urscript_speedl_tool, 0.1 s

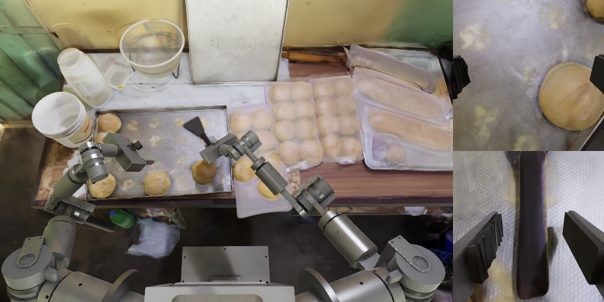R -78 1284 564, -34 81 48, 82 0 58, 47. L -348 1152 463, 35 89 29, 64 -1 -77, 89. Camera 1317, 0 92 38, 100 0 0

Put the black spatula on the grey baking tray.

speedl(in_tool([0.042, 0.000, -0.158, -0.02, -0.13, -0.05]), a=5) # right
rq_move(131) # right
speedl(in_tool([0.000, 0.000, 0.000, 0.00, 0.00, 0.00]), a=5) # left
rq_move(21) # left
